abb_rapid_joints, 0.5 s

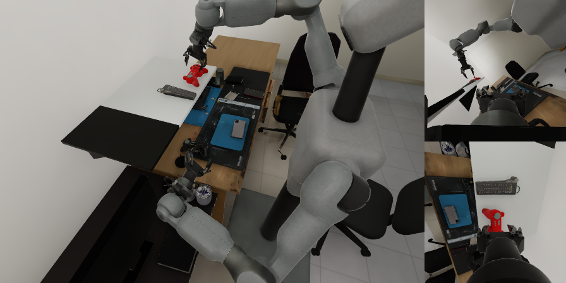R joints 82 63 -119 72 41 -25 -69, 637 -311 427, 34 -21 -92, 94 0 35, 72. L joints 32 -48 0 -83 -36 -39 74, 441 54 256, -10 -100 1, -76 7 -65, 89. Camera 229 561 963, 22 -61 -76, -94 -33 0
T_ROB_R: MoveAbsJ [82.0,62.8,-119.1,72.3,40.9,-24.5,-69.4], vmax, fine, tool0;
T_ROB_R: g_MoveTo 72.4;
T_ROB_L: MoveAbsJ [31.7,-47.9,0.4,-83.2,-36.1,-38.6,73.8], vmax, fine, tool0;
T_ROB_L: g_MoveTo 88.8;

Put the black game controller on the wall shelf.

T_ROB_R: MoveAbsJ [88.5,66.7,-118.8,85.6,33.4,-10.7,-67.7], vmax, fine, tool0;
T_ROB_R: g_MoveTo 73.0;
T_ROB_L: g_MoveTo 89.3;
